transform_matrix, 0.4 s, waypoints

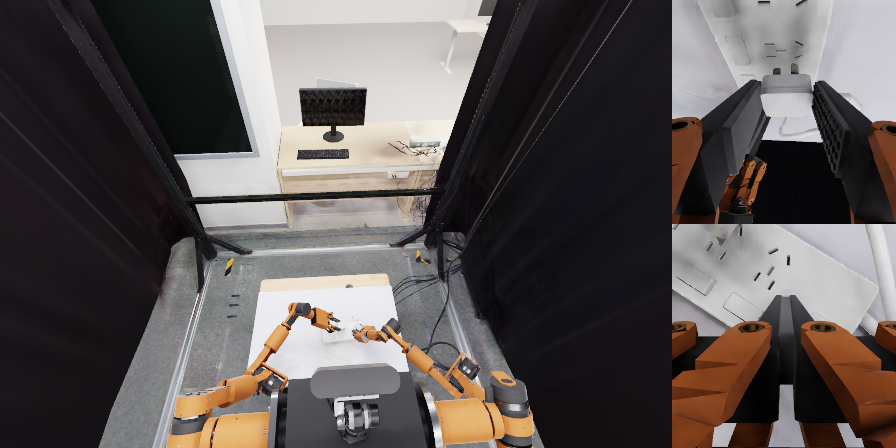R 451 -80 44, 39 29 -88, 60 -80 0, 0. L 478 4 78, 2 -62 -78, 100 4 -1, 34. Camera -52 39 1511, 65 -3 -76, -5 -100 0
right matrix: 0.703 0.598 0.386 0.451 0.523 -0.802 0.291 -0.080 0.483 -0.003 -0.876 0.044; gripper: 0.000
left matrix: -0.038 0.999 0.021 0.478 0.782 0.043 -0.622 0.004 -0.622 -0.008 -0.783 0.078; gripper: 0.034

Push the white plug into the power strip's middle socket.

right matrix: 0.709 0.595 0.378 0.450 0.522 -0.804 0.285 -0.081 0.474 -0.004 -0.881 0.042
left matrix: -0.041 0.999 0.020 0.481 0.783 0.044 -0.620 0.011 -0.620 -0.010 -0.784 0.073; gripper: 0.000
